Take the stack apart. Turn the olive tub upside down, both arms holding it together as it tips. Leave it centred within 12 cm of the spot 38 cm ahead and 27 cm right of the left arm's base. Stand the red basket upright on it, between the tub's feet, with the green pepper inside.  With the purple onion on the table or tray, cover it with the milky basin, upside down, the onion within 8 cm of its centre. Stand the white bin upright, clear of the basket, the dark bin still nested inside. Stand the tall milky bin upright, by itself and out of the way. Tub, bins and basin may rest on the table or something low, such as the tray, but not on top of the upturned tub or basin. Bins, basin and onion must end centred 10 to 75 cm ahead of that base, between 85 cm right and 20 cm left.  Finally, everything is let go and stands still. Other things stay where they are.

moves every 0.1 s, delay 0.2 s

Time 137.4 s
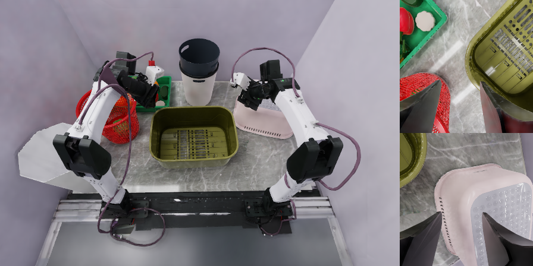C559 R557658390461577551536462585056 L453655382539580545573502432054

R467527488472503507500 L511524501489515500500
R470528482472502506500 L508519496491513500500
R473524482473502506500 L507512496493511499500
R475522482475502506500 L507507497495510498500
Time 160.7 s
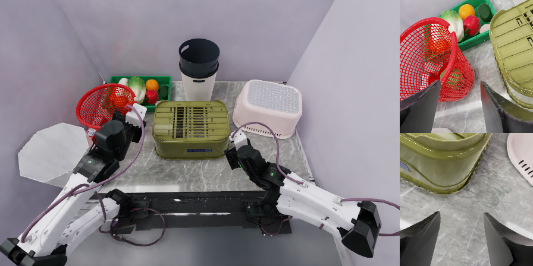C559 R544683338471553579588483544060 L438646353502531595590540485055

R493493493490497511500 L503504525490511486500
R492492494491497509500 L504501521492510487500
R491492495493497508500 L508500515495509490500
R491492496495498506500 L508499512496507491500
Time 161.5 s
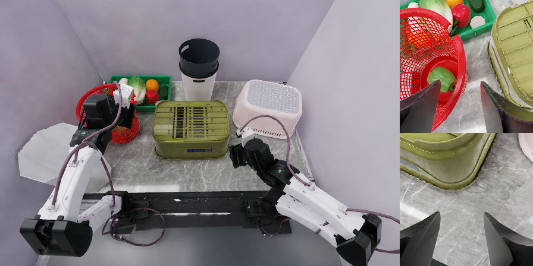C559 R545681337465558574589497545060 L432649365513546588594522475055

R494493500498499503500 L505498509497504494500
R496496499 L504498509498504494500
R498499499 L503499508498504495500
R500502499 L505499506499504496500
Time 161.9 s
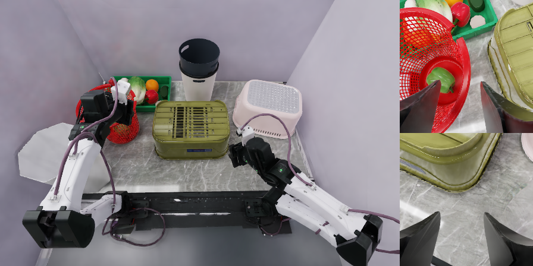C559 R543679337462557573589501546060 L431650368514548587595518475055

R501503500 L507498504499504496500
R501502500 L508497503500504497500
L508496503501504497500
L507497503501503497500
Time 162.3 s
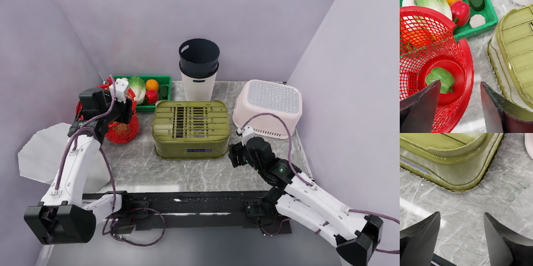C559 R543679336461557572589502546060 L430650369515549586595516474055

L507497503501503497500
L506497503501503498500
L505497503
L503497502
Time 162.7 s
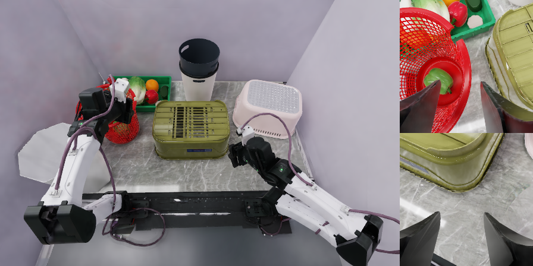C559 R543679336461557572589502546060 L431650369517549585595514472055

L502497501
L501498501
L500498501
L500498501
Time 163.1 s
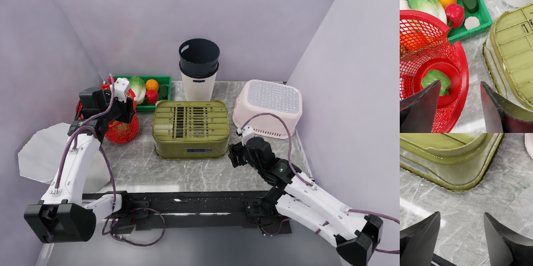C559 R543679336461557572589502546060 L432650369519549585595513471055

hold
hold
hold
hold
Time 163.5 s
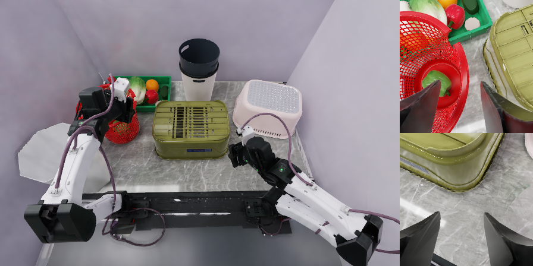C559 R543679336461557572589502546060 L432650369519548585595513471055

hold
L501507506
L502514512
L502515512
L501522512
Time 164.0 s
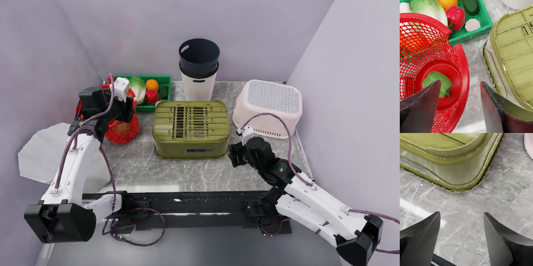C559 R543679336461557572589502546060 L432649370519547586595514471055

L502526509
L503529507497499500500
L502530505496499500500
L502528503495499500500
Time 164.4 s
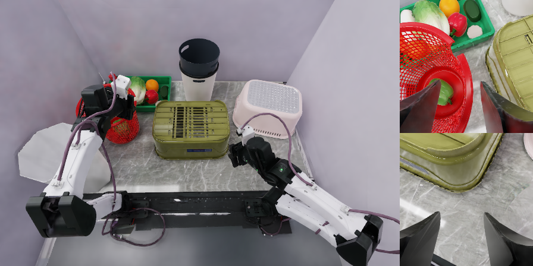C559 R543679336461557572589502546060 L432650374519545587595515471055

L501525502496499500500
L501526501496499500500
L501528500496499501500
L501529500495499501500
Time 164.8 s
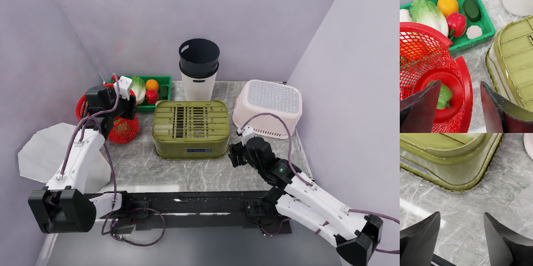C559 R543679336461557572589502546060 L432653377520545587595514471055

L501527500495499501500
L500524499495499501500
L500522497496499500500
L500521496496499500500
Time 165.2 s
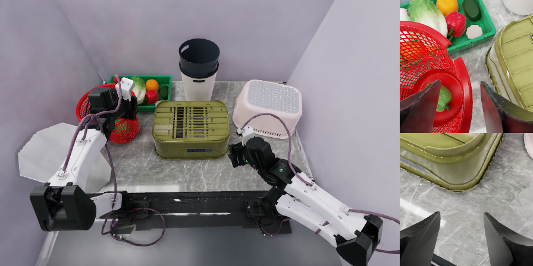C559 R543679336462558572589502546060 L433656378520545587595514471055

L500520495495499500500
L500519495495499501500
L500518495495499501500
L500517495495499500500
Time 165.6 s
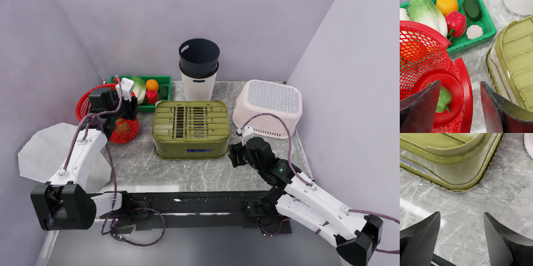C559 R543679336462558572589502546060 L433657378520545587595514471055

L501513496496499500500
L500507498
L500504499
L500502499
